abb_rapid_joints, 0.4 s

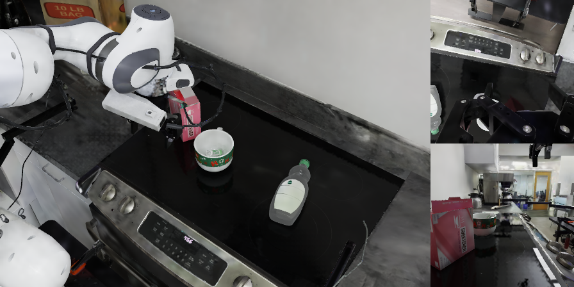R joints 7 -22 -4 -142 4 117 -13, 402 39 316, -7 9 -99, -21 97 11, 88. Camera -116 -580 1126, 54 44 -72, 62 -79 -2
MoveAbsJ [6.7,-22.0,-4.0,-142.1,4.5,116.9,-12.6], vmax, fine, tool0;
g_MoveTo 88.1;

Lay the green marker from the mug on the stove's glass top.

MoveAbsJ [6.9,-1.0,-3.6,-125.0,1.6,114.9,-12.5], vmax, fine, tool0;
g_MoveTo 73.4;
